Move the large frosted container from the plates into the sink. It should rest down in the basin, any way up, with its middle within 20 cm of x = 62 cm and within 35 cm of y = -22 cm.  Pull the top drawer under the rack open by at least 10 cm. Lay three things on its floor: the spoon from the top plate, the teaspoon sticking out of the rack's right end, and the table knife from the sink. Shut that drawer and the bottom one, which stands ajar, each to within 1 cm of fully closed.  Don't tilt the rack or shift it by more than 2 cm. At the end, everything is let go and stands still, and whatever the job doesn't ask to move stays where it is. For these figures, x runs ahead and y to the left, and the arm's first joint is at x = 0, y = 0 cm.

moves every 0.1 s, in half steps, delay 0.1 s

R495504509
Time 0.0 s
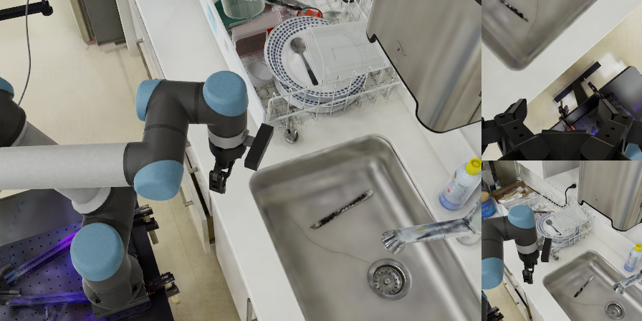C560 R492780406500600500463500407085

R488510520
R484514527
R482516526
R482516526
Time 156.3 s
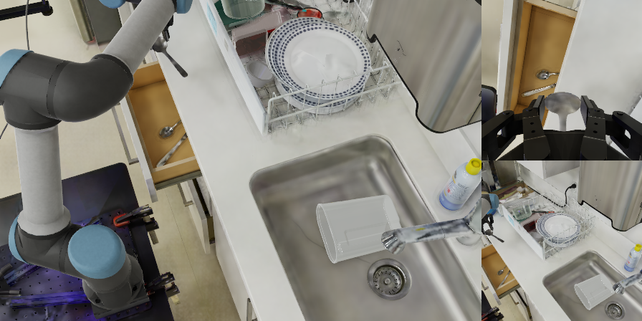C560 R439821534513597482581500559043

R477508500
R478510498
R476512497500496500490
R469518498
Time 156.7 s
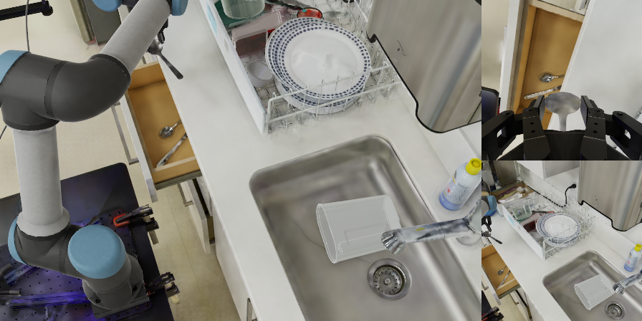C560 R435824534513597482580500559043

R469518500
R469520500
R469520498500496500490
R469522498
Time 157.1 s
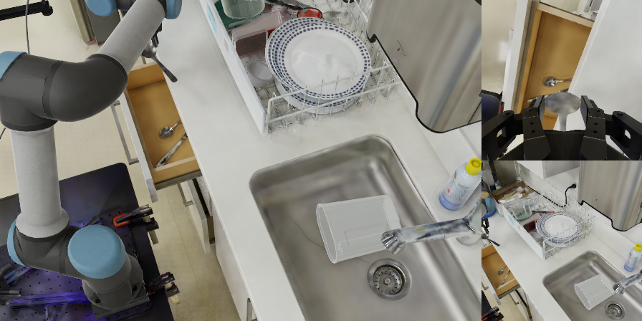C560 R430827533514597482580500560043

R469522498
R477514500
R480516498
R480520498
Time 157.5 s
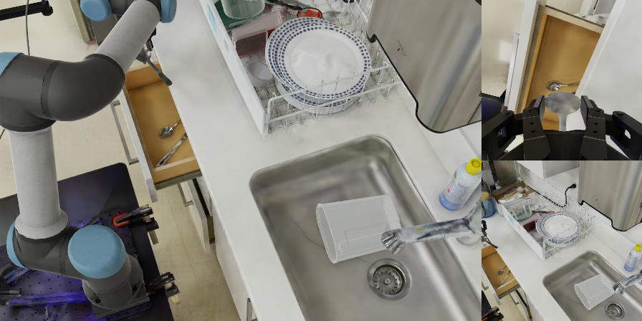C560 R427830533514597482579500561043

R475528499500496500490
R475526499
R475528499
R482520499
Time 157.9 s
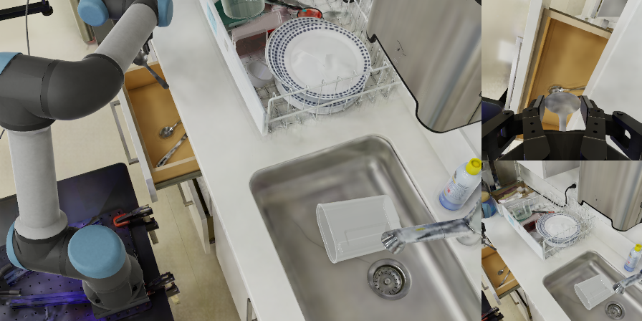C560 R424835533514597482578500562043

R484522500
R486524498
R484532498500498500490
R485532500
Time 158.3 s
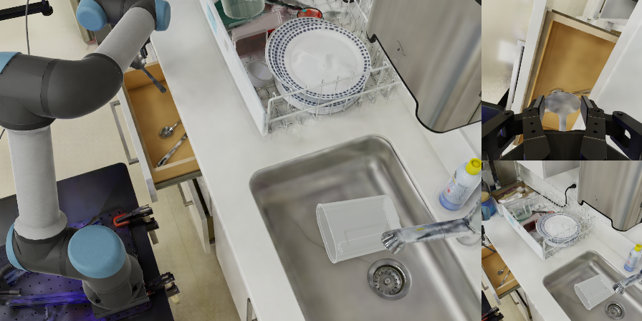C560 R422839533514597482578500562043

R485530500
R490532499500498500490
R492532500
R496534501
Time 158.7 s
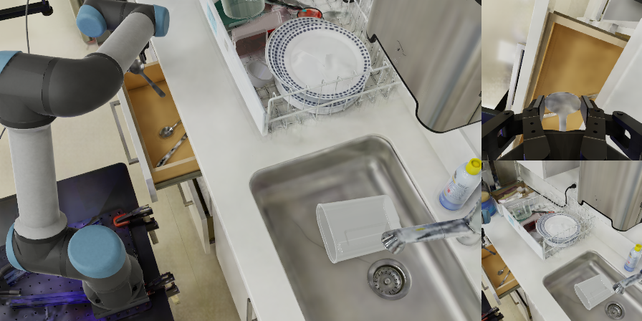C560 R421845533514597483578500563043

R496534501
R496534499498498499490
R496534499
R496534501
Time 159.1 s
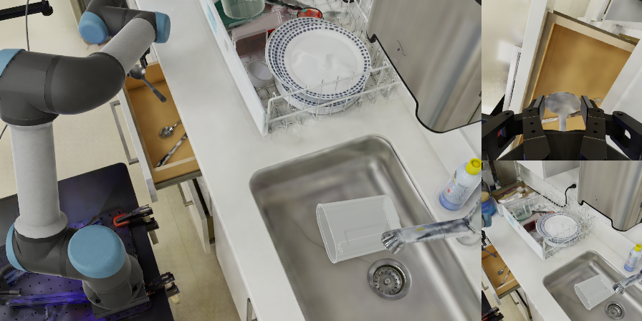C560 R421851533514597482577500563043

R496534501
R496522501500498500490
R496522499500494500490
R498524499500492500490
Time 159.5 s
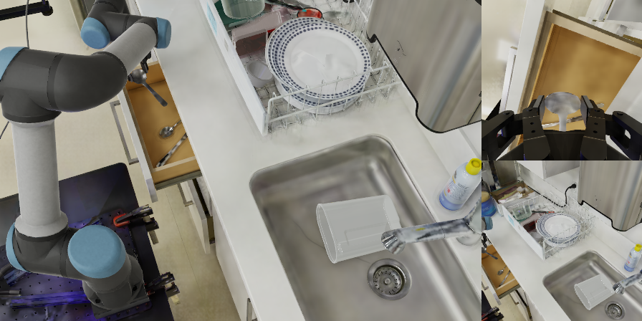C560 R421856533514597482577500564043

R501534498500492500490
R500534500500494500490
R500524500
R502524499501488498490
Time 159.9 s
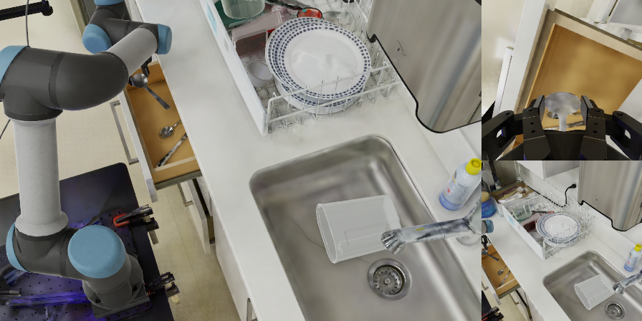C560 R421861533515597483575500567043

R507524498501480498490
R509532496500472500490
R509526498500478500490
R511526497500472500490
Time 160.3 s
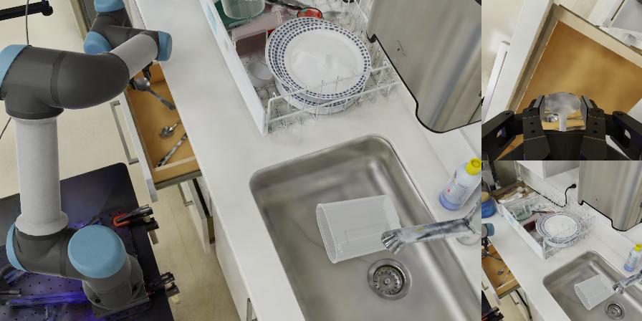C560 R422866533517597485565500576043

R513526497501466498490
R511522497500470500490
R513522497500470500490
R516524496500466500490
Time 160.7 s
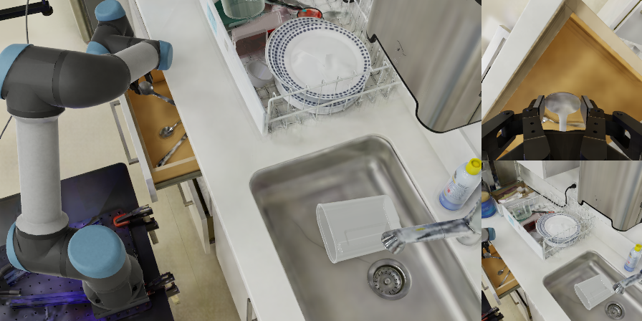C560 R424870532519598489551500586043

R513520497498470499490
R513520497498470499490
R513522497500468500490
R513520497500470500490
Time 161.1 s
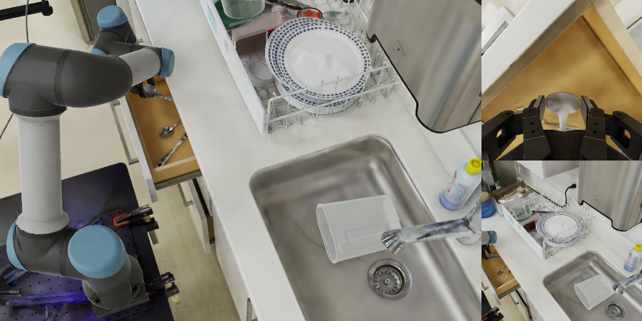C560 R426873532521597492534500594043

R511520497501472498490
R511520499501472498490
R513522497500470500490
R511520499500476500490
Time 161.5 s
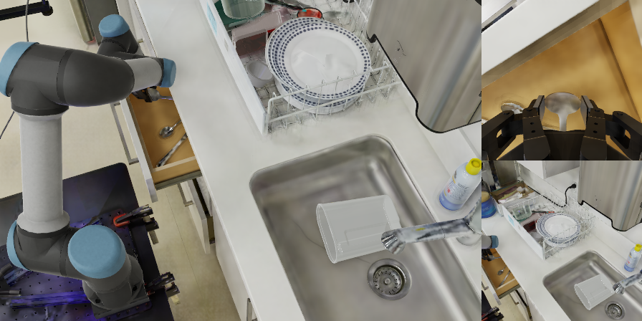C560 R428877531522597497516500599043

R507520496500480500490
R503520497500482500490
R505518497500484500490
R505516497500486500490
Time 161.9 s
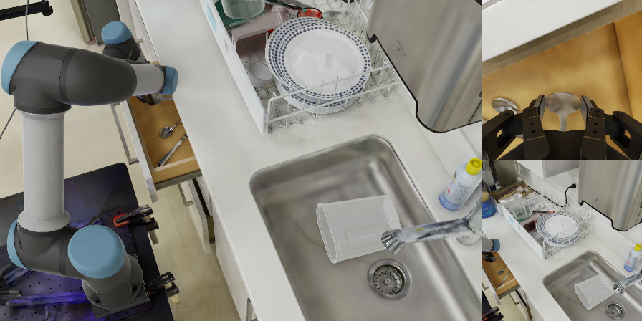C560 R429881531522597500502500600043

R503514497500486500490
R501512498500488500490
R501512498500490500490
R502512499500492500490
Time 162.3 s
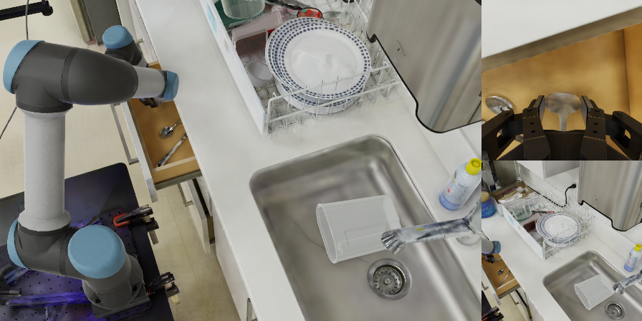C560 R430883531522597502494500600043

R502510499498494499490
R501508498500494500490
R501508498500494500490
R501506498500494500490
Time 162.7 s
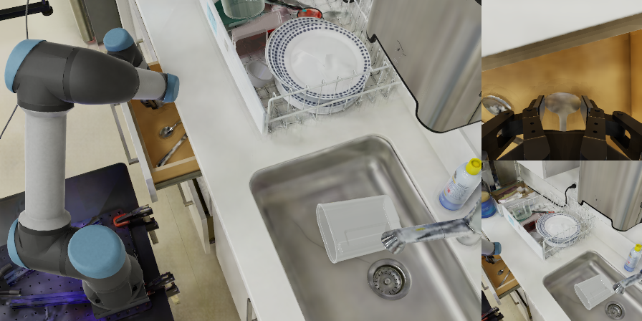C560 R430885530522597502490500600043

R500506500
R500504500500496500490
R500506500
R502504501500494500490
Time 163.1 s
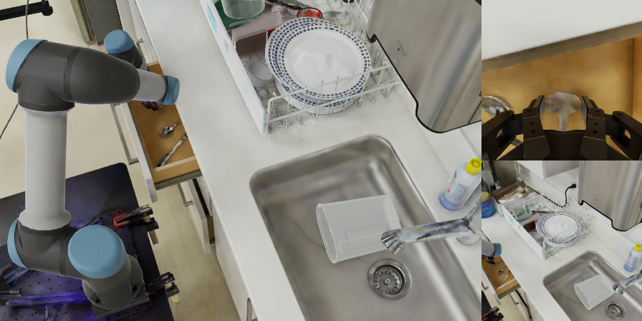C560 R430886530522597503488500599043

R500506500
R501506498500494500490
R501506498
hold
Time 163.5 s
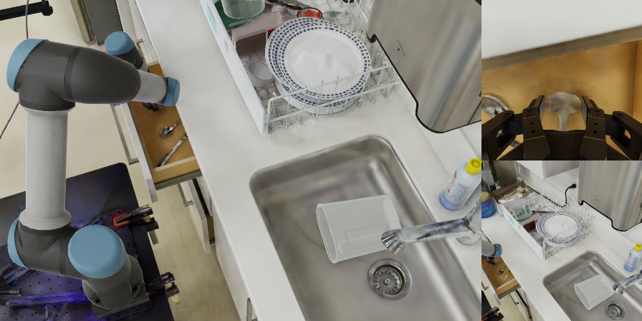C560 R430887530522597503485500599043

R500504500500496500490
R500504500
R500506500500494500490
hold
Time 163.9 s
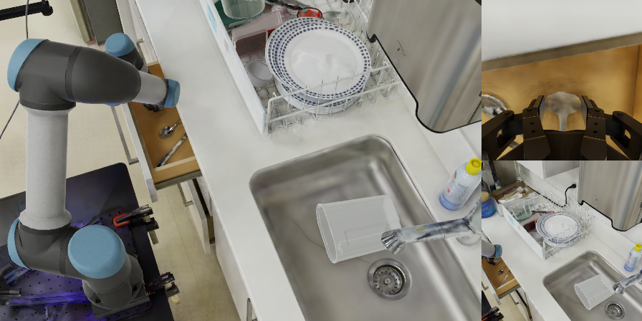C560 R430888530522597504483500599043

R500502500500498500517
R500500500500500500517
R500500500500500500517
R500500500500500500511
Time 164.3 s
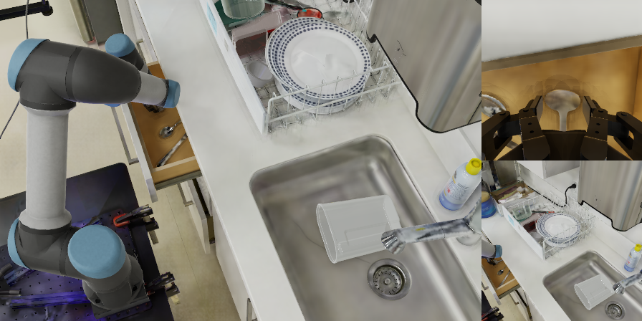C560 R430888530522597504482500598054

hold
hold
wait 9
R495470496499496504500
R491442493497492510500
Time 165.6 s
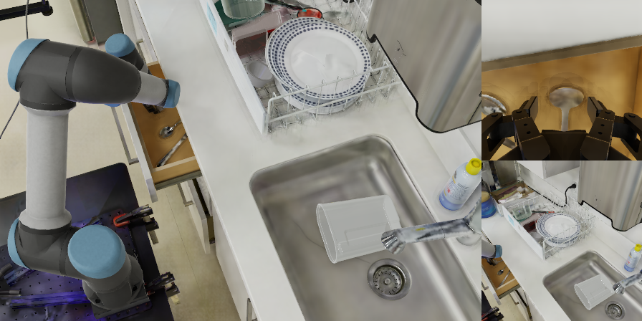C560 R430888530522598504482500598059

R487400488498490506500
R485382486502490499500
R482376483504490493500
R481386484502490492500
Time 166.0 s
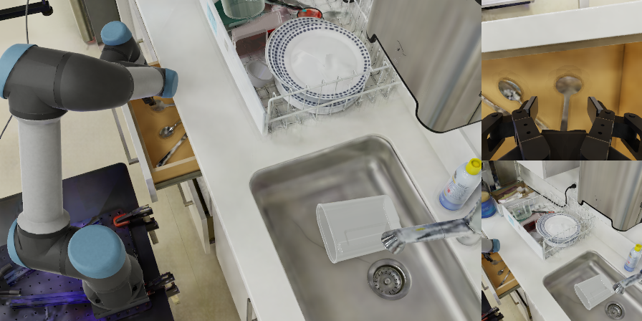C560 R428869527520598505476500597059

R478418483502492492500
R475442485503494490500
R471468486505496491500
R470476488503496490500
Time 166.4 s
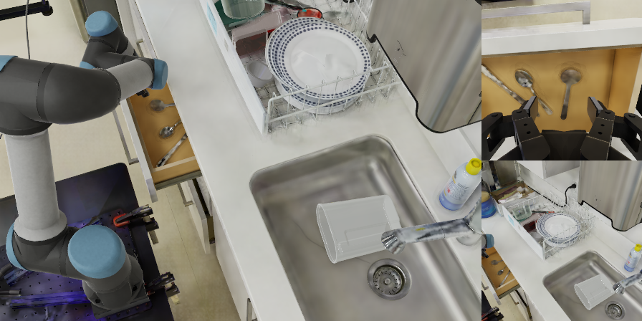C560 R424858524525597507472500596059

R469484485502496492500
R478488490502498494500
R478492490504498495500
R476496489504498493500
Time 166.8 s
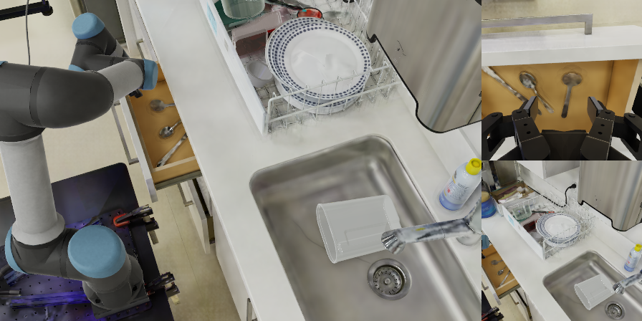C560 R421856522528596508471501596059

R467498485504496493500
R466498486504498493500
R466496486504498493500
R468496487503498490500
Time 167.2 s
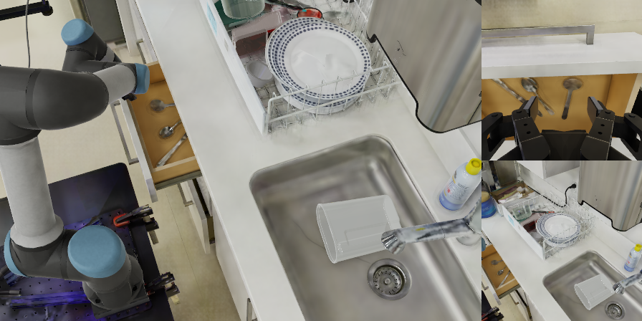C560 R416857520532594510470500595059

R469496485503496490500
R468496487502498492500
R469500485504498493500
R468502487504498493500
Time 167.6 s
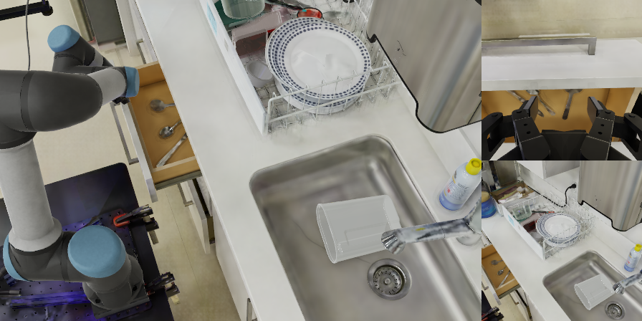C560 R410857517537592511469500595059

R469504485505496491500
R468504487502498492500
R476504489502498494500
R478510490502498494500
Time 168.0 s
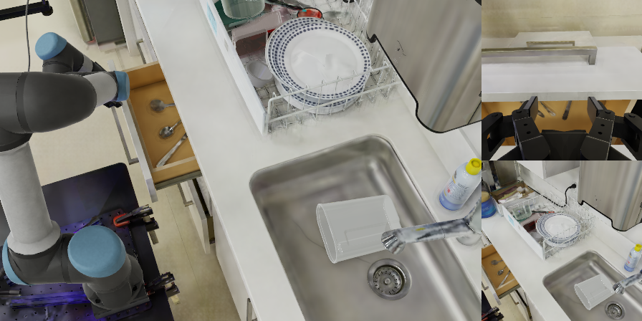C560 R405858515541590513468500595059

R478514490504498495500
R472520488502498492500
R474518489502498494500
R478522490502498494500
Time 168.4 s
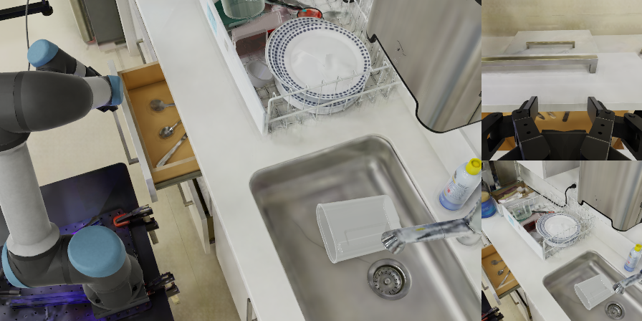C560 R402861513543589515468500595059

R482526491502498494500
R481530493
R481528493502498494500
R485520494
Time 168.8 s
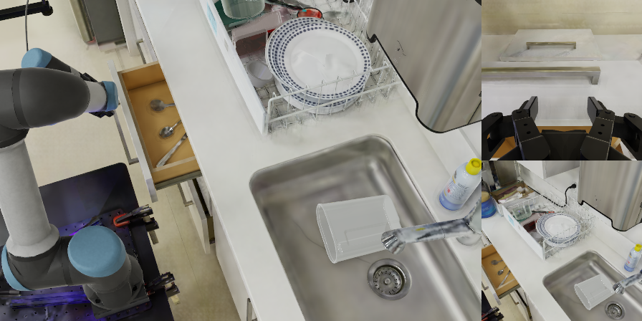C560 R399866511546587516467500594059

R489522495
R489526495
R487532494501498496500
R487532494
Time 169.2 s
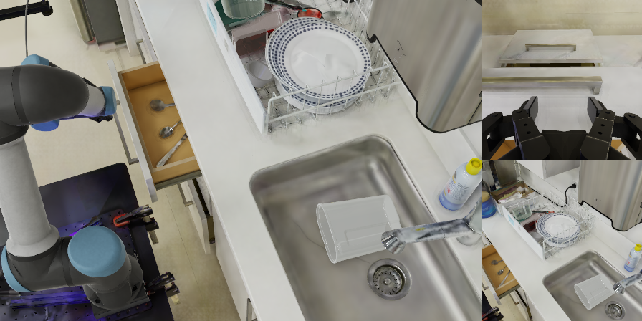C560 R398870511547587517467500594059

R488530497
R488532497501498496500
R487532496
R487530494
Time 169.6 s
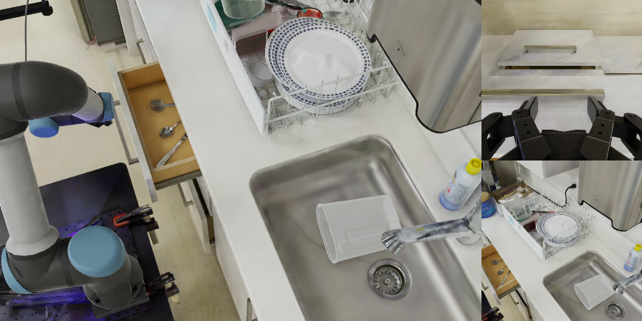C560 R396877510549585518466500594059

R489528495501500498500
R491530495503498497500
R492524498
R503520503
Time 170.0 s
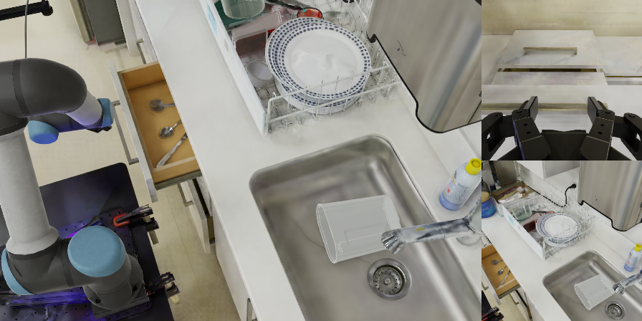C560 R395882509550584519465500594059

R515514506
R524510511
R528504512
R530500512
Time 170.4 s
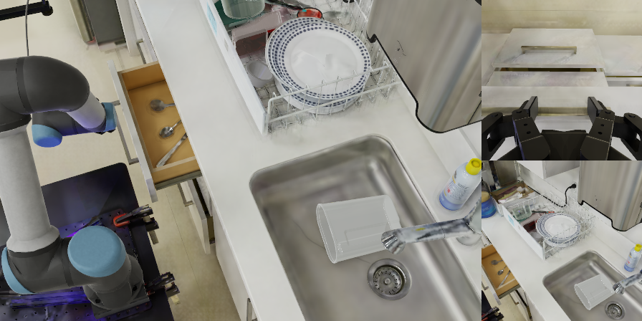C560 R398884511551584519465500594059

R530500512
R530500512
R532500513
R532500513
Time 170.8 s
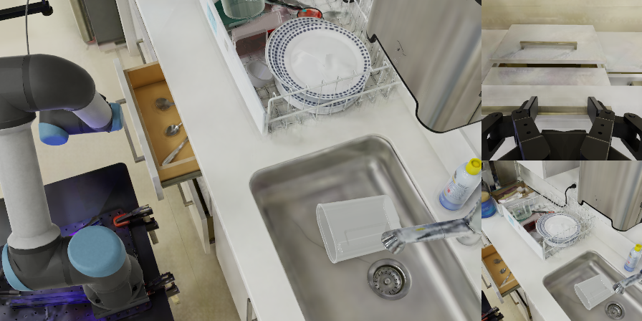C560 R404884513550584519465500594059

R532500513
R530500512
R532498513
R532498513
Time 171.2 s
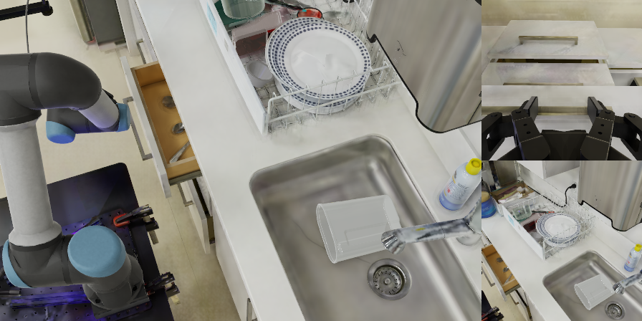C560 R409884514550584519465500594059

R533498515
R533500515
R533500515
R533498515
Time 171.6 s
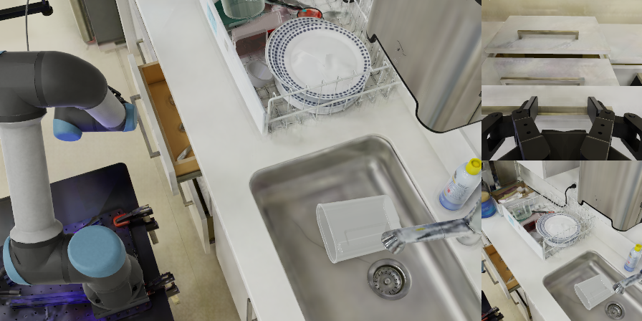C560 R415884516550584519465500594059

R531498515
R531498515
R531498515
R531498515
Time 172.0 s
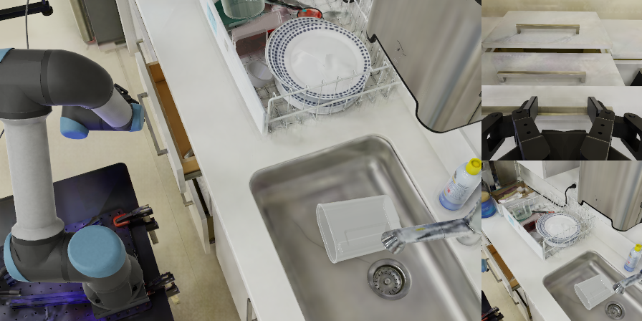C560 R420884518550584519465500594059

R531498515
R533498515
R533498515
R531498515
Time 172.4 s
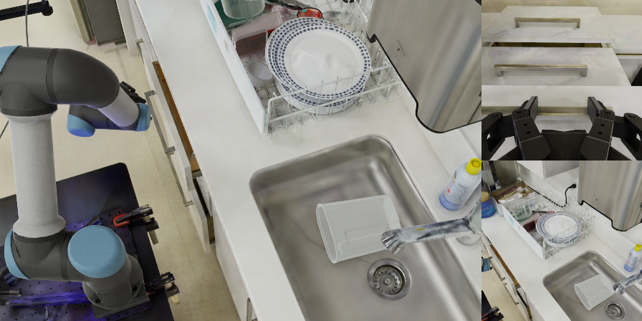C560 R426884520550584519465500594059

R527498514
R522498510
R520498510
R518498509
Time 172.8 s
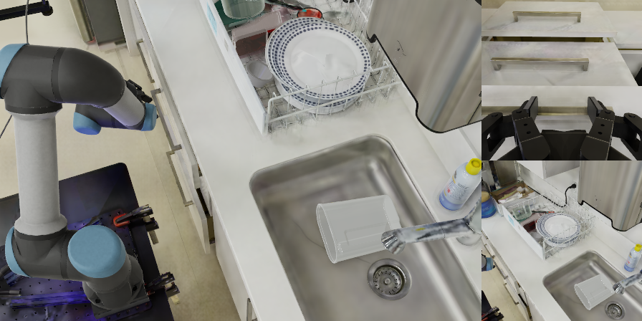C560 R429884522550584519465500594059

R520498512
R518498509
R518498509
R516498509
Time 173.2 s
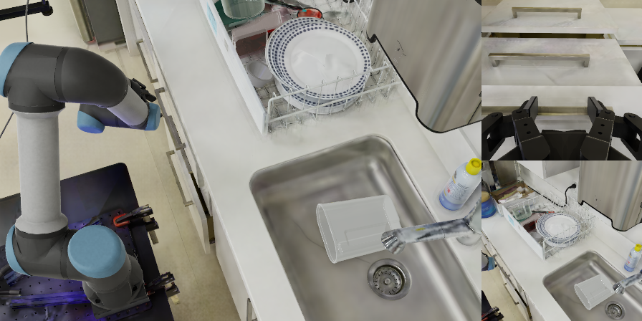C560 R433884523550584519465500594059

R514498508
R512498508
R510498507
R510498507
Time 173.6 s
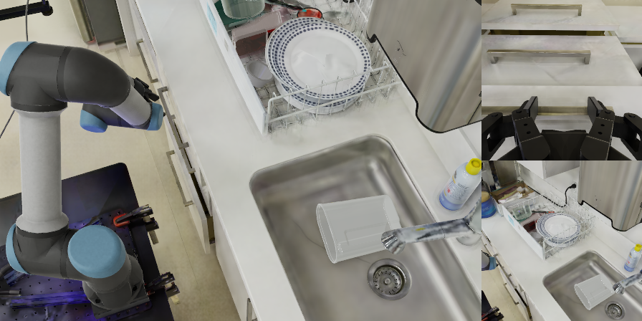C560 R435884524550584519465500594059

R510498507
R510498507
R509498507
R507498506
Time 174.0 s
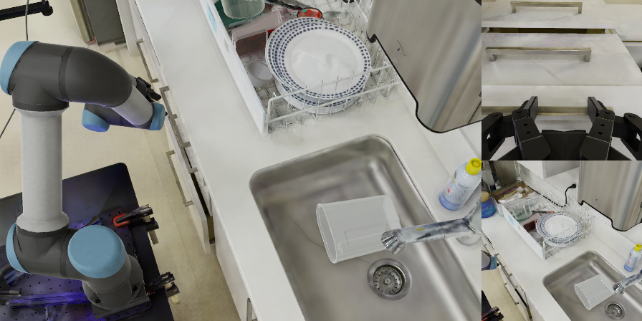C560 R436884524550584519465500594059

R507498506
R507498506
R507498506
R507498506
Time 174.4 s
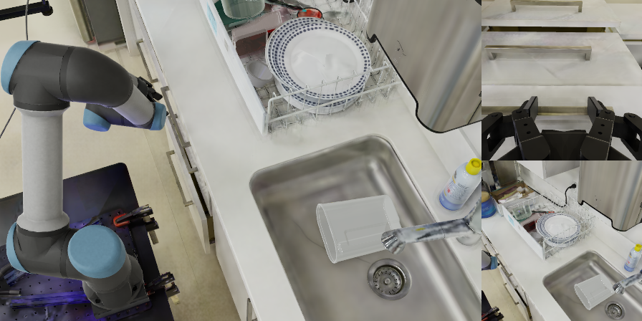C560 R437884525550584519465500594059

R507498506
R507498506
R507498506
R507498506
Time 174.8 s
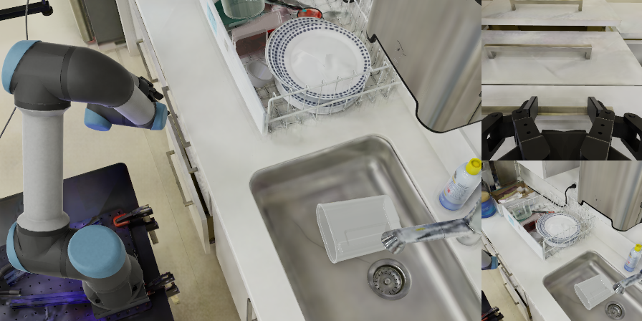C560 R438884525550584519465500594059

R507498506
R507498506
R505498505
R503498505
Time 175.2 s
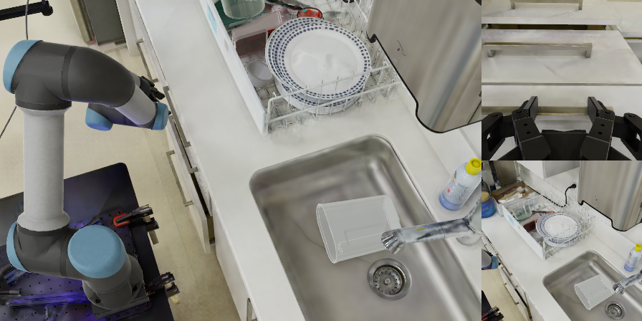C560 R439884525550584519465500594059

R501498504
R501498504
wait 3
R491504502
R481512501
R471516500
R469518500
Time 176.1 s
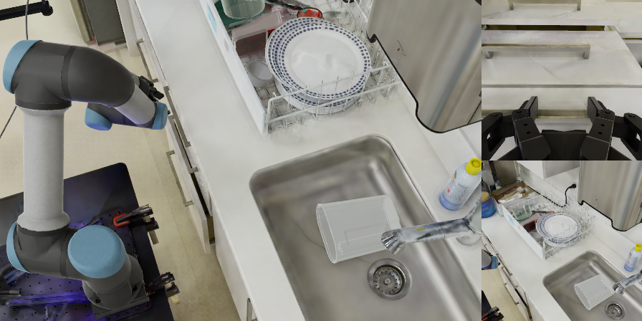C560 R437885526550584519465499594059

R471516500
R475522499499500498500
R479526500
R481530501
